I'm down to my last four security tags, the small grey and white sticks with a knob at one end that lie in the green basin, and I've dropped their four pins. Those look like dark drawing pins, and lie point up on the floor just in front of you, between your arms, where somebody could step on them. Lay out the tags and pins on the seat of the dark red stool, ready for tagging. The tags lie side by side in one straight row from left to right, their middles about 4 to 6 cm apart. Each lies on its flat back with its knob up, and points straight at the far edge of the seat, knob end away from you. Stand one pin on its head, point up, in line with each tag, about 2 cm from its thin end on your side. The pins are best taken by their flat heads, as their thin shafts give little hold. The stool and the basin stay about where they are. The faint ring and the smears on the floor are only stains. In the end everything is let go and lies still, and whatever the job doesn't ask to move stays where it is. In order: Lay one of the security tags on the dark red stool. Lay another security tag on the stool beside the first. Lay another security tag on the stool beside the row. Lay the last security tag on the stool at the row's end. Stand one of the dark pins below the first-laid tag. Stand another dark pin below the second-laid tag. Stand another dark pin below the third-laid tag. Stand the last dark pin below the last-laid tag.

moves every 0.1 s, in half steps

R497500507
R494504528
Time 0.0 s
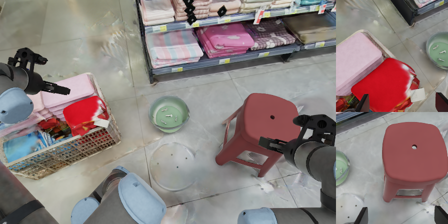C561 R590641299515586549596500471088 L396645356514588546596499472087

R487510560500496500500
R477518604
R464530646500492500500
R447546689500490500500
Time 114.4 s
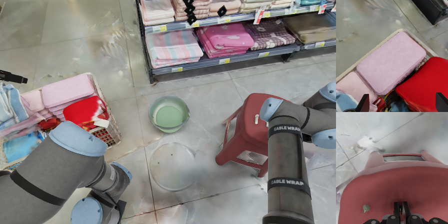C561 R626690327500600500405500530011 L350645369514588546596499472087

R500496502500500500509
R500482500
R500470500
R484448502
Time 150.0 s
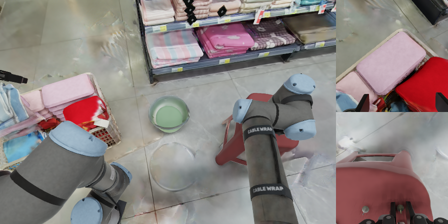C561 R602690335500600500405500530018 L350645369514588546596499472087

R514434499500500500510
R526410498500500500510
R552388494500500500536
R574372491500500500536
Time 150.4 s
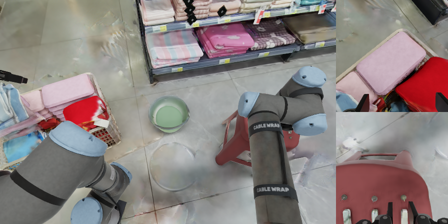C561 R605680335500600500405500530026 L350645369514588546596499472087

R586368490500500500540
R594370489500500500540
R586384490500500500540
R576400491500500500534
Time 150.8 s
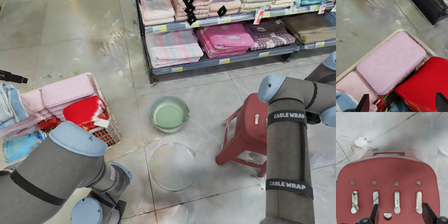C561 R616665334500600500405500530064 L350645369514588546596499472087

R554430494500500500527
R534456496500500500521
R518476498500500500512
R510488500
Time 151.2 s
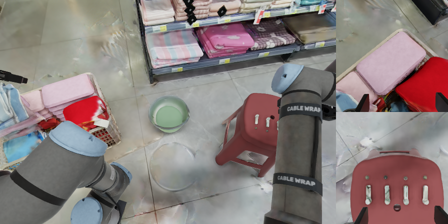C561 R621658333500600500405500530088 L350645369514588546596499472087

R504496499
hold
hold
hold
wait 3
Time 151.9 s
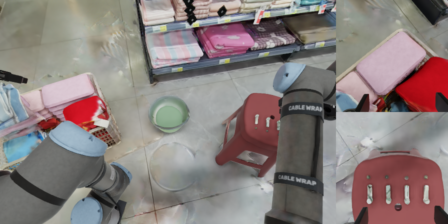C561 R622657333500600500405500530088 L350645369514588546596499472087

hold
hold
hold
hold
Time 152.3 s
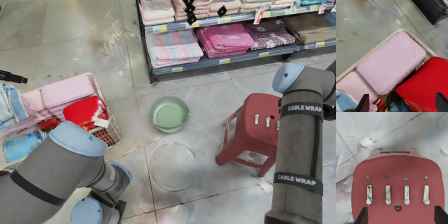C561 R621658333500600500405500530088 L350645369514588546596499472087

hold
hold
hold
hold
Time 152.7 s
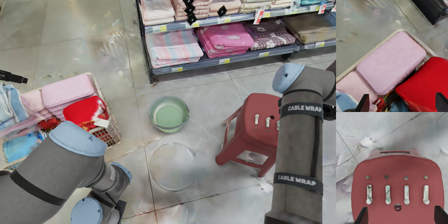C561 R621658333500600500405500530088 L350645369514588546596499472087

done
